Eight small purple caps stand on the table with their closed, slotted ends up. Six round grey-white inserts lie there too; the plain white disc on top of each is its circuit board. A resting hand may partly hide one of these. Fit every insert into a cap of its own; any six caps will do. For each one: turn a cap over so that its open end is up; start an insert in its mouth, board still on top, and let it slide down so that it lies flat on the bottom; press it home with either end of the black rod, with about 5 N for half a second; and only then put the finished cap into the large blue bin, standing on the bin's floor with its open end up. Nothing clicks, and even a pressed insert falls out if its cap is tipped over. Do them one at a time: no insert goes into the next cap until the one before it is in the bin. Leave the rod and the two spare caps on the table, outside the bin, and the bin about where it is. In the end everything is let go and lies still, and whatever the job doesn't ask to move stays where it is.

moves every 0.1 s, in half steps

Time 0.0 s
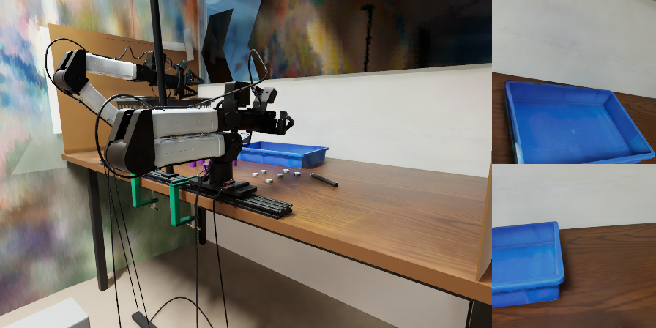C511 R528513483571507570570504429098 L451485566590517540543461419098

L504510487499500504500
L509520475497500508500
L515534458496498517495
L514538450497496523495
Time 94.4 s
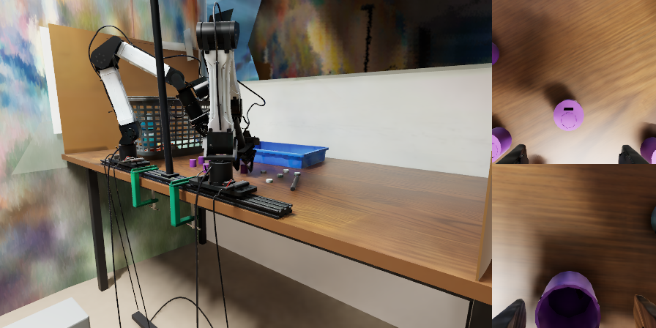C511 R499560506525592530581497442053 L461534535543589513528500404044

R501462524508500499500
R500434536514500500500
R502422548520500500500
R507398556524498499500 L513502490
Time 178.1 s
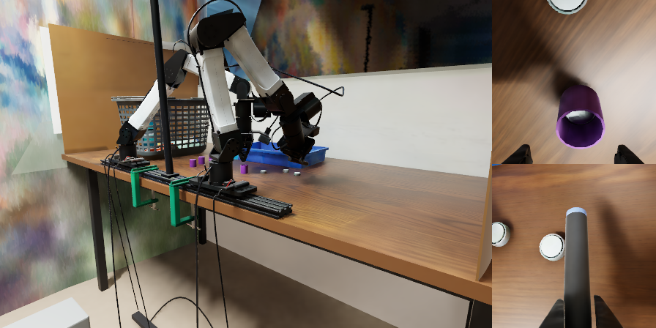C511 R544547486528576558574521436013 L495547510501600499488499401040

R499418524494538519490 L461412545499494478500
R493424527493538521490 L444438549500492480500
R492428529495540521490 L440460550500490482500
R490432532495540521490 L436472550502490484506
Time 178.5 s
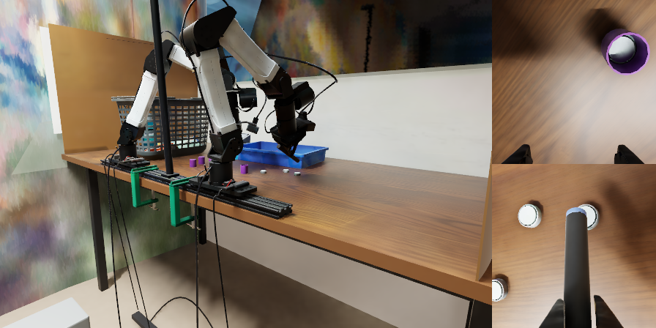C511 R536542488517587546558529424013 L485542518508600499493499400042

R484436532495542521490 L436474550502488482506
R480440537497542523490 L438476550501488480506
R478446537497542525490 L438478552503486477500
R474454537495540527490 L441482548503486477505
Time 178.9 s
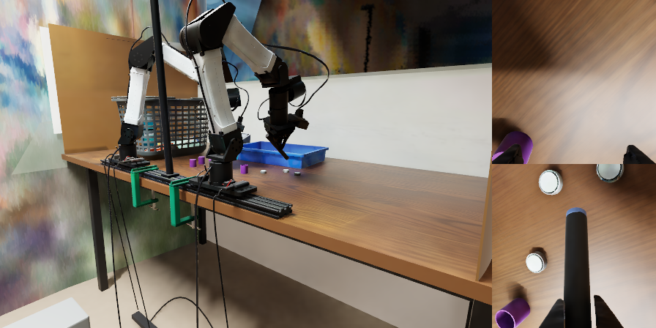C511 R526538490505593537539532413013 L473543526515599500501500400049

R471460540495540527490 L445484543503486477500
R469462542495540527490 L456482538503486475500
R467464542496540529490 L464480533503486475500
R463466543496540531490 L473478528503486475500
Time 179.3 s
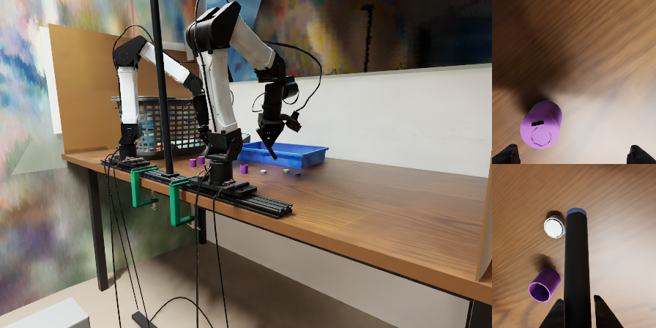C511 R517536493492596528517529406013 L465544532525597503508501400052

R457466546496538533490 L477478523503486475500
R454464550498536532490 L482478520503484477500
R454464552498536532490 L486480516501484478500
R450464551498536534490 L490480515501484478500
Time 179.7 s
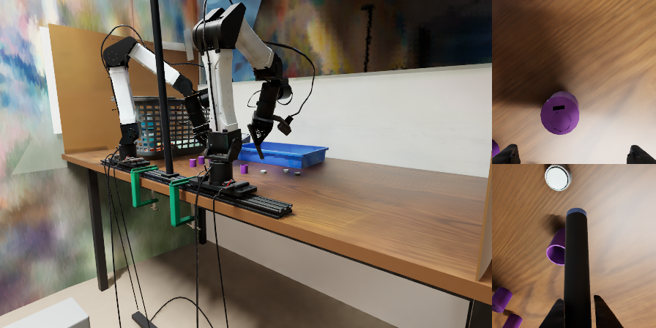C511 R508535496478595523498523403013 L461543535533594505513501401052

R450464551498536534490 L490482515501484480500
R469468542503526524490 L495480511502488486500
R471474542503524522490 L497480510500488488500
R472478538502522520490 L500480512502490488500
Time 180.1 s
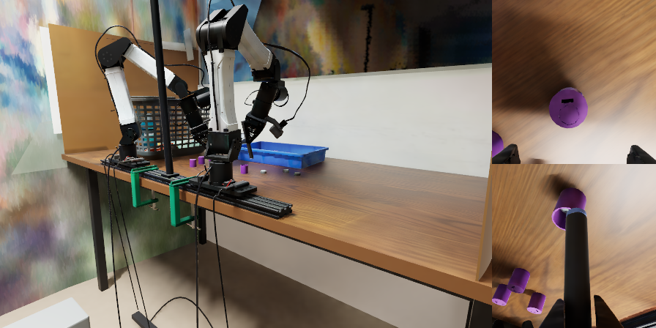C511 R499533500465591522479515404013 L459544536538592507518500402052

R468478538502520520490 L498482512502490486500
R482478532504516514490 L499482510502492488500
R492484529504514514490 L498482512501492490500
R497492527504514516490 L496480515501492490500
